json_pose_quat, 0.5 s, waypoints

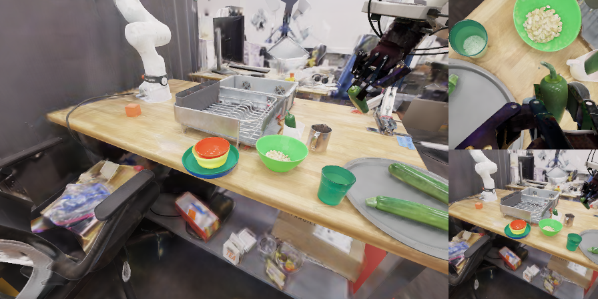R 566 -62 241, 19 35 -92, 97 -23 11, 31. Camera 263 485 390, 75 -38 -54, -45 -89 1
{"arm": {"position": [0.566, -0.062, 0.241], "rotation": [0.078, -0.760, -0.617, -0.186], "gripper": 0.031}}

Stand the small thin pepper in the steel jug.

{"arm": {"position": [0.653, -0.074, 0.249], "rotation": [0.204, -0.717, -0.585, -0.320], "gripper": 0.030}}
